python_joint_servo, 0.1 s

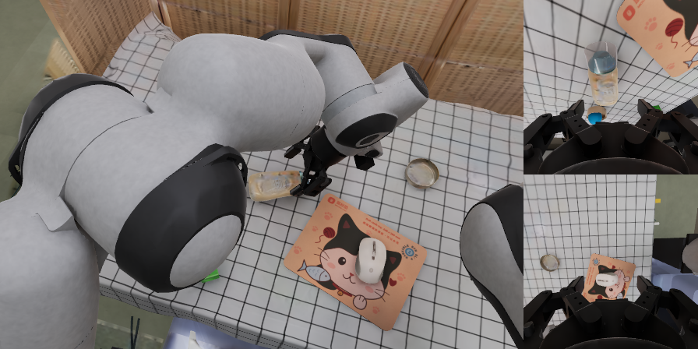R joints 6 -30 -5 -152 -4 123 49, 377 -250 272, 3 -1 -100, -100 1 -3, 85. L joints -15 32 -13 -103 27 103 -20, 504 74 102, -24 50 -83, -92 -40 3, 85. Camera 111 17 860, 44 14 -89, 30 -95 0
right.servo_j([0.109, -0.529, -0.094, -2.650, -0.067, 2.147, 0.854])
right.gripper.move(0.085)
left.servo_j([-0.268, 0.564, -0.235, -1.796, 0.464, 1.804, -0.357])
left.gripper.move(0.085)

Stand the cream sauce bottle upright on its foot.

right.servo_j([0.109, -0.559, -0.093, -2.679, -0.068, 2.127, 0.841])
left.servo_j([-0.280, 0.604, -0.223, -1.744, 0.484, 1.781, -0.380])
